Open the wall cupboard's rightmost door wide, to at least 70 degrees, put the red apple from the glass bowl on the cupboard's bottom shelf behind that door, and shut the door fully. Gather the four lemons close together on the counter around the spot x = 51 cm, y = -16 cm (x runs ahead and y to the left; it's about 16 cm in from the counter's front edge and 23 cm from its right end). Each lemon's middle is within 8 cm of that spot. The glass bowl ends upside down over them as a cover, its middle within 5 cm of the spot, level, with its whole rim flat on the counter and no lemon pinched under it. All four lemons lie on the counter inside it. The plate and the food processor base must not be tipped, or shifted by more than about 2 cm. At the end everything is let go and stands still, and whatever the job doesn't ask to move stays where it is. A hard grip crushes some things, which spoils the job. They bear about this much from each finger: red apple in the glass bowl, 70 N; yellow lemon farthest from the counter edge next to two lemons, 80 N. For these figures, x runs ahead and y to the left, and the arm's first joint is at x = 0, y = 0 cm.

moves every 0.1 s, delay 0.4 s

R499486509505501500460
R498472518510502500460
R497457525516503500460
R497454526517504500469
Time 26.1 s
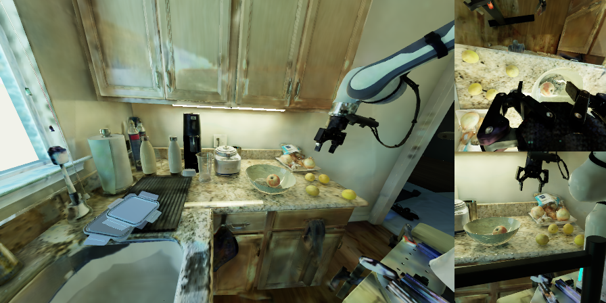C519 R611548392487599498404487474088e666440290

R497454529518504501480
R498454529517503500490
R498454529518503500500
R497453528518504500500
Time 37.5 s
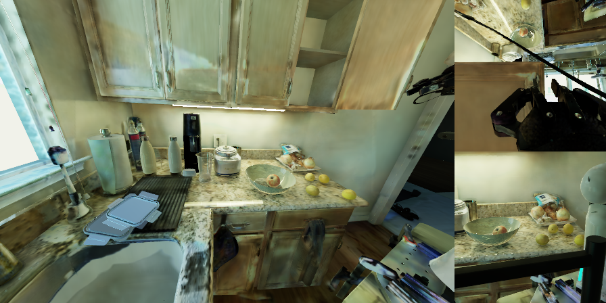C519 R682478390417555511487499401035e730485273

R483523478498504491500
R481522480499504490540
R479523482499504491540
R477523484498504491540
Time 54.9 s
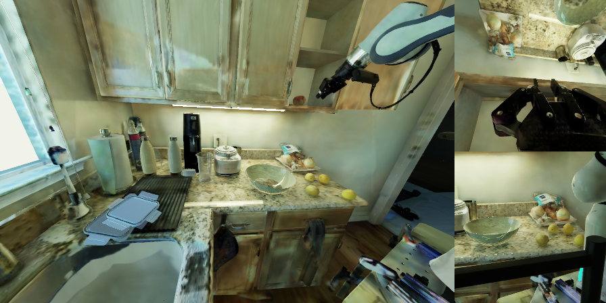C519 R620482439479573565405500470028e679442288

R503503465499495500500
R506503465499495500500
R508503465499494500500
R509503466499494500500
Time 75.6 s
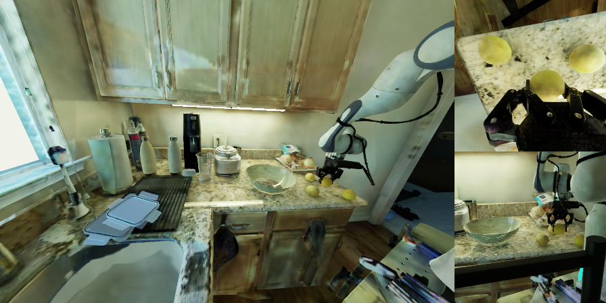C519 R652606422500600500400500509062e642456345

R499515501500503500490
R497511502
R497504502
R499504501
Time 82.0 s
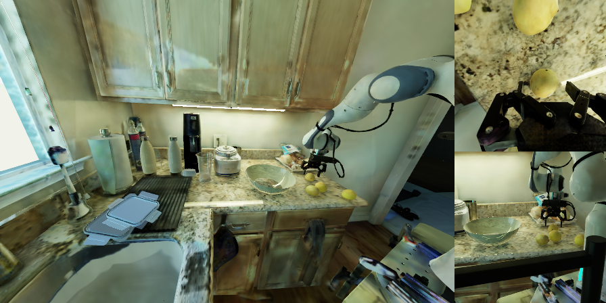C519 R650612452500600499404501527088e636474361

R500506502
R500504502501499500460
R500501502500499500460
R500500501500500500460
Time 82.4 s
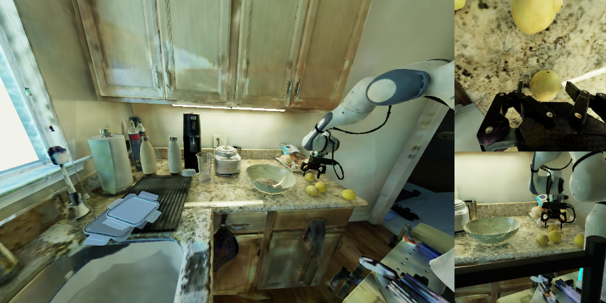C519 R650615452500600499404501527088e636475362

R500500500500500500460
R500500500500500500460
R500501500500500500460
R500501500500500500460
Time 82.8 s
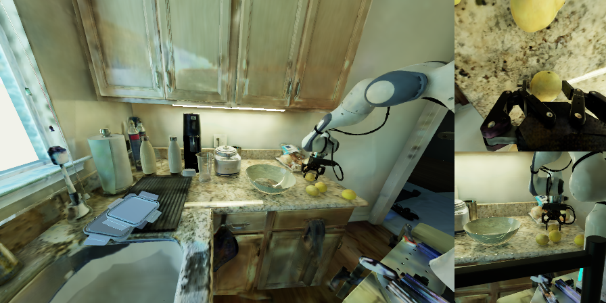C519 R650616453500600499404501527069e636476363

R500501500500500500460
R500500500500500500460
hold
hold
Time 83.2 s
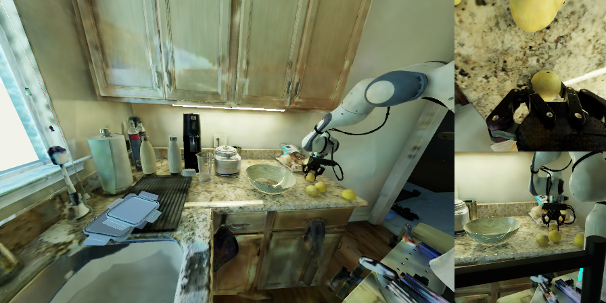C519 R650616453500600499404500527053e636476363

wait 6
R499484499500501500490
R498468499500502500490
R493467491500510500490
R488480484500517500490
R487504482500517499490
R488511487500514499490
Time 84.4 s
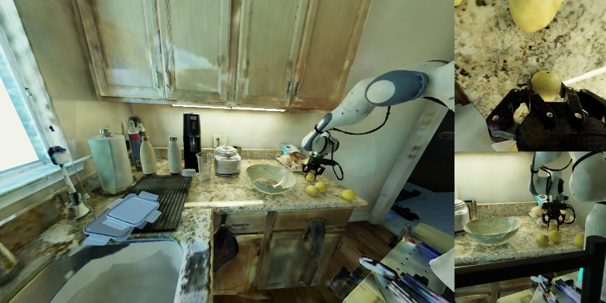C519 R650613453500600500404500528053e636475362

R495507494500509499490
R500507499500503499490
R500508501
R500510501
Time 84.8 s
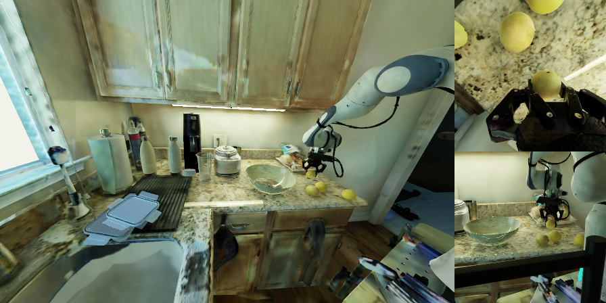C519 R645608447500600499412500547053e634469356

R500509502
R500506501
R500503501
R500504501
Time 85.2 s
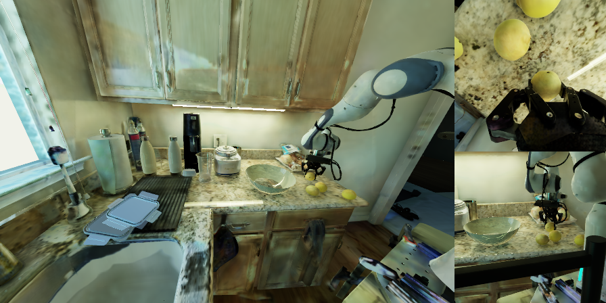C519 R644612446501600499415501552053e632471357

R499505501
R499506501
R500504502501500500516
R500500502501500501516
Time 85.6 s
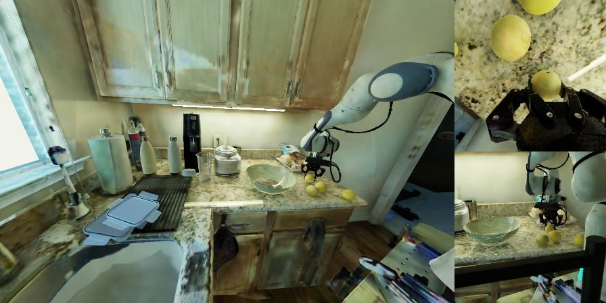C519 R645614446501600499415501552053e632473358

R500499501500500501516
R500499500500500500510
hold
hold
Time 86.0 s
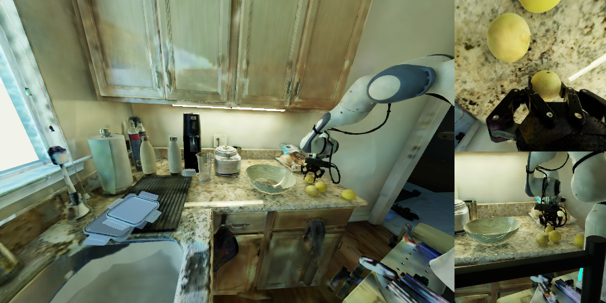C519 R645616446501600499415501552056e631474359

hold
hold
hold
hold
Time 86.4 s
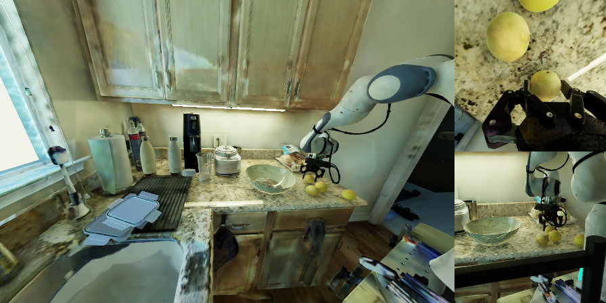C519 R644616446500600500415500552069e632474359

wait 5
R500483500
R500466500
R496451493499499501519
R494450487499498501519
R490470477500496500516
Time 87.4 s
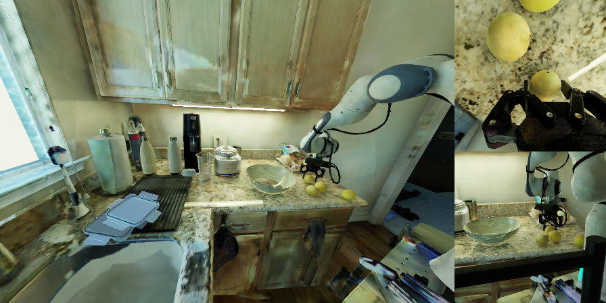C519 R645615446501600500415501552069e632472358

R486487471500494499506
R485500467500493499500
R486499469500493500500
R486497469500493500500
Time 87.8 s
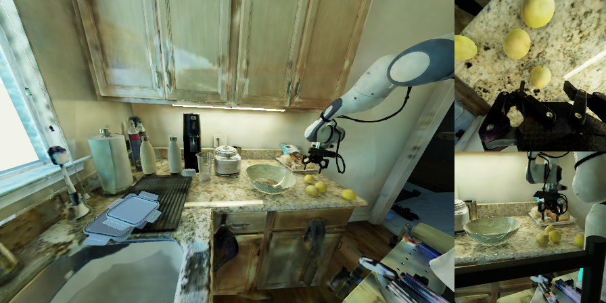C519 R643597443499600500413500550085e634462349

R487497470500493500500
R487499473501494500500
R489499477501495500500
R493499482500496500500
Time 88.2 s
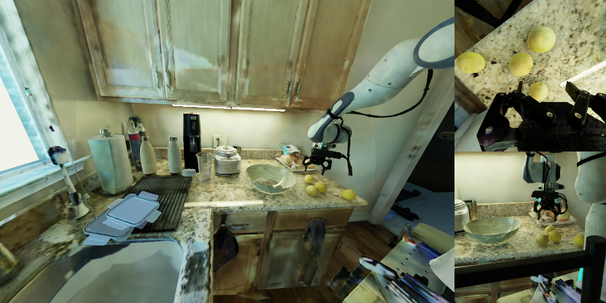C519 R637595430500600499409500541088e636455340

R495499489
R496499493500498500500
R496499493
R495499491501498500500
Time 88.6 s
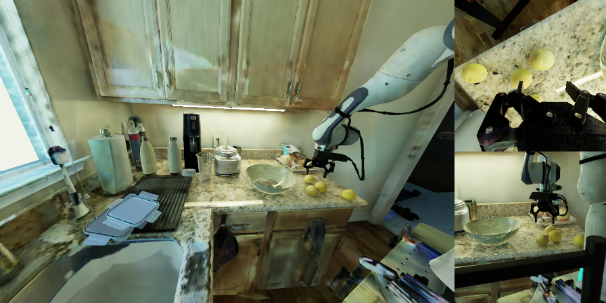C519 R632595419500600500405500533088e639450334

R497499493501498500500
R498499494
R498499494500499500500
R497499494500498500500
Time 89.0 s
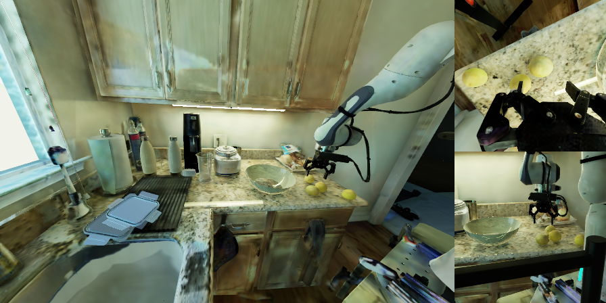C519 R630595415500600499405500530088e640449332

R497500495
R499500498
hold
hold
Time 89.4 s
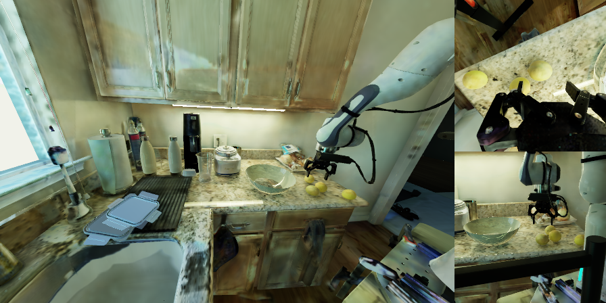C519 R629595412500600500404500528088e641448330

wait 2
R500514501
R500529501
R500536501
R499529502
R498518502
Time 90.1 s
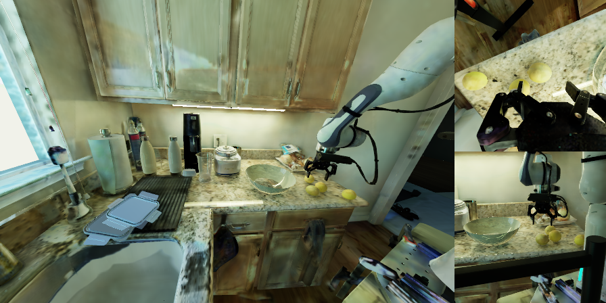C519 R628595411500600500404500527088e640448330

R500515501
R500514501
R498512501
R498509501
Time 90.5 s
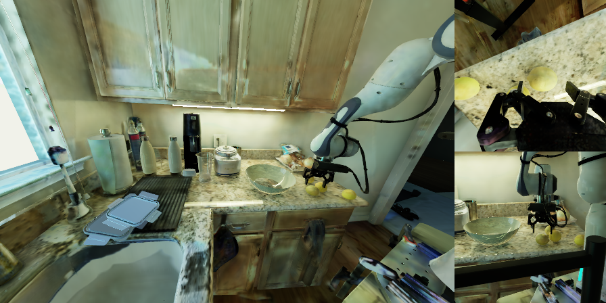C519 R628607411501600500404501527088e634454337

R500509501
R500509501
R499509501
R499509500
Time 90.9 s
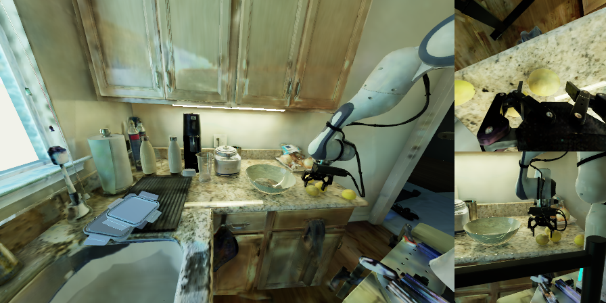C519 R628611411500600500404500527088e632457340

R499507500
R499504501500500500460
R499502501500500500460
R500501500500500500460
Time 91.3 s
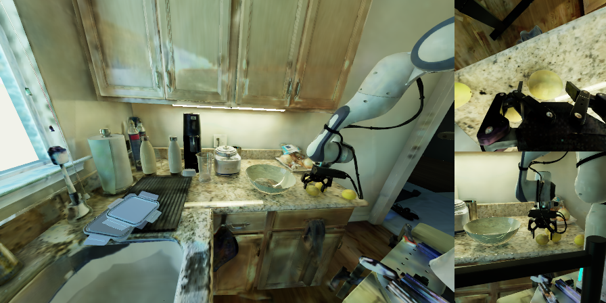C519 R628615411500600500404500527088e631458342

R500502499499500500460
R500502499499500500460
R500502499500500500460
R500501500500500500460
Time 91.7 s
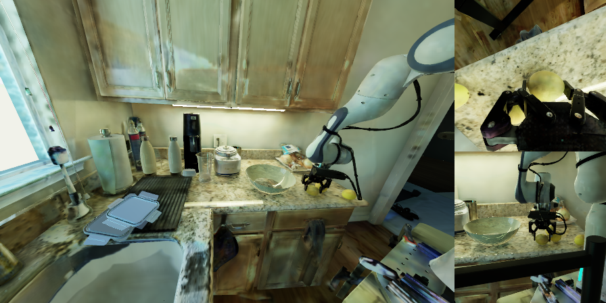C519 R628616412500600500404500527071e630459343

hold
hold
hold
hold
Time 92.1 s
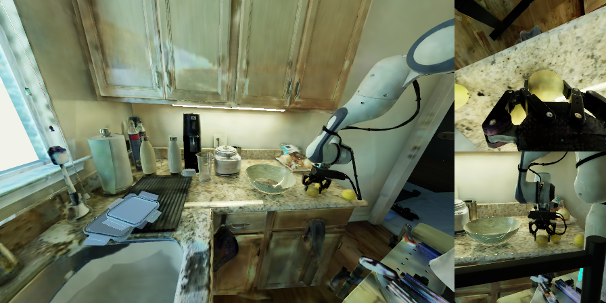C519 R628616411500600500404500527068e630459343

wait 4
R501485502500499500490
R501469504500498500490
R504467517500492500490
R506478526500487501490
R511496535500485500490
R509500535500485500490
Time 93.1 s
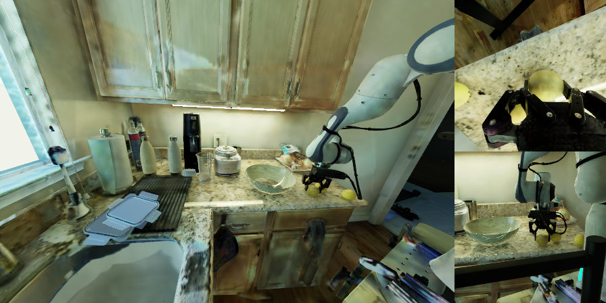C519 R629613412501600500403501526068e631459343

R502498521500491500490
R503503517500493500490
R503507516500492500490
R504508520501493500490
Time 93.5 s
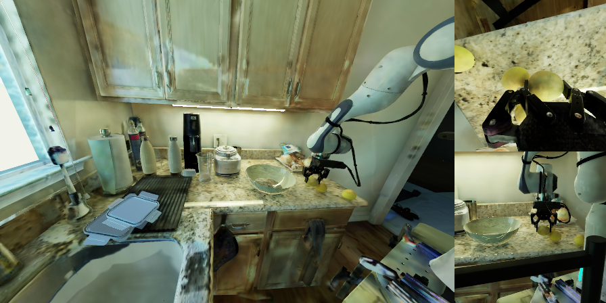C519 R631606423500600500400500507068e634457342

R503509511500496500490
R500510501
R498511499
R500509501
